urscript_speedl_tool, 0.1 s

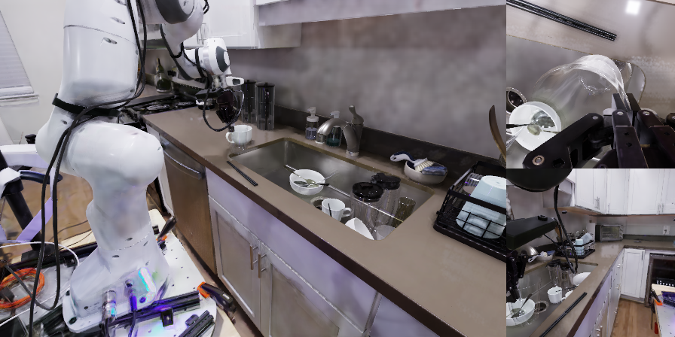R -100 325 1005, 14 98 -11, -74 18 65, 7. Camera 458, -1 46 89, 100 2 0

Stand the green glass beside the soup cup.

speedl(in_tool([-0.003, 0.142, -0.026, 0.00, 0.00, 0.00]), a=5)
rq_move(255)
